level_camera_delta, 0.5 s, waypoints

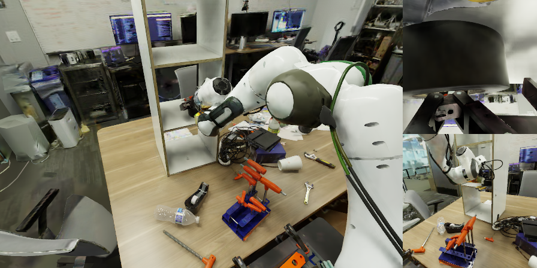R -58 471 885, -38 62 69, -88 -1 -48, 64. Camera 832, 0 59 81, 100 0 0

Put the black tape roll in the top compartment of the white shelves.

R499500502501501500436
